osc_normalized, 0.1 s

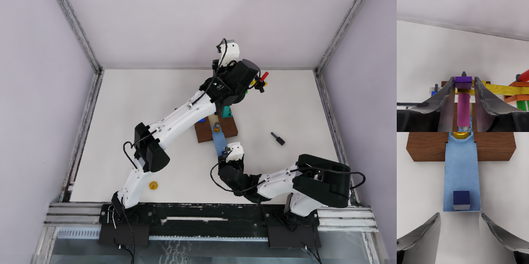R 217 -70 60, 92 21 -34, 22 -98 0, 46. L 431 -30 329, 94 23 -27, 23 -97 -2, 20. Camera -185 27 990, 49 1 -87, 1 -100 -1

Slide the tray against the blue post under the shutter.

[0.014, 0.002, -0.007, 0.000, 0.000, 0.000, -0.06, 0.000, 0.000, 0.000, 0.000, 0.000, 0.000, 1.00]
